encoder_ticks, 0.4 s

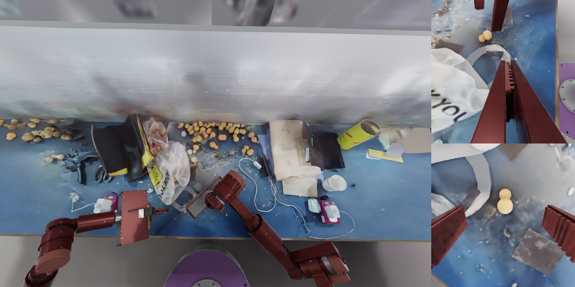R joints 163 -93 -131 -68 42 105 4, 569 -6 68, 21 17 -96, 67 -74 1, 75. L joints 45 74 -59 -102 -64 85 30, 501 143 111, 14 -71 -69, -98 -20 0, 0. Camera 471 -50 774, 44 -3 -90, -3 -100 2
3907,990,555,1279,2521,3241,2094,75,2564,2891,1377,892,1315,3019,2387,0

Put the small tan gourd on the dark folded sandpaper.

3854,961,587,1315,2429,3204,2139,44,2564,2891,1377,892,1315,3019,2387,0
